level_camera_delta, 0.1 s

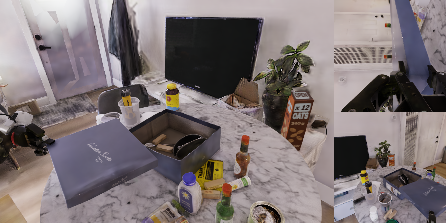R -442 417 565, 93 9 -36, -10 100 0, 32. Camera 588, -3 48 88, 100 7 0

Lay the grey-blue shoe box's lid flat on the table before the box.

R478535493505503504468
